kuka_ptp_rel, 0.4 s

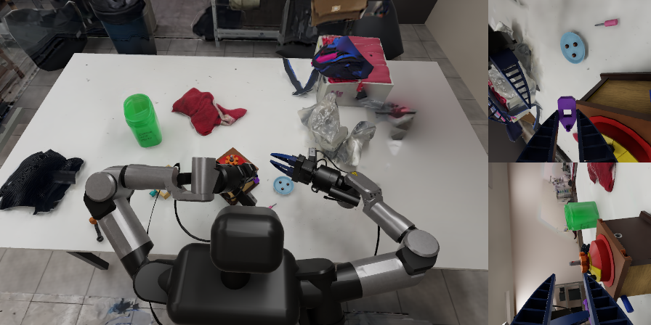R joints -45 -92 46 -111 -16 -32 73, 438 -109 219, 45 89 -6, -10 -2 -99, 33. L joints -110 66 -66 -126 -97 -61 -37, 373 -36 198, 48 -50 -73, -30 68 -67, 19. Camera -130 -32 1051, 55 3 -83, 5 -100 0

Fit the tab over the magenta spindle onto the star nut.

R: PTP_REL {A1 4.24, A2 0.33, A3 -1.96, A4 -1.19, A5 -5.73, A6 0.10, A7 -1.37}
R: GRIP(34.4)
L: PTP_REL {A1 4.11, A2 -0.61, A3 2.50, A4 1.30, A5 -5.28, A6 1.69, A7 -3.69}
L: GRIP(0.0)
